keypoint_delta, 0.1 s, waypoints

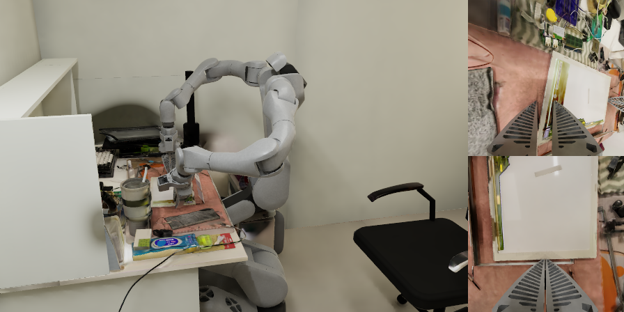R -310 789 1912, 0 100 0, -99 0 -14, 0. L -238 784 1581, -22 81 54, -30 -58 75, 26. Base. Camera 805, 0 34 94, 100 0 0

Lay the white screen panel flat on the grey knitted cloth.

R502502493500500500500500499 L500501499498496505502502499 B500500500
